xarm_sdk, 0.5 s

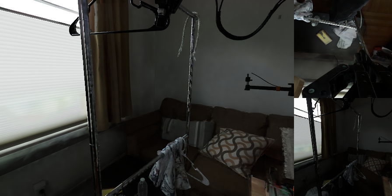R 412 271 981, 25 2 -97, -10 99 0, 6. Camera 210 611 861, 58 -79 -19, -81 -59 0
arm.set_servo_cartesian([412.2, 270.6, 981.3, -179.8, 14.5, -173.9])
arm.set_gripper_position(59)

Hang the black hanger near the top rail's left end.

arm.set_servo_cartesian([411.8, 268.0, 979.0, -179.9, 15.5, -174.2])
arm.set_gripper_position(1)
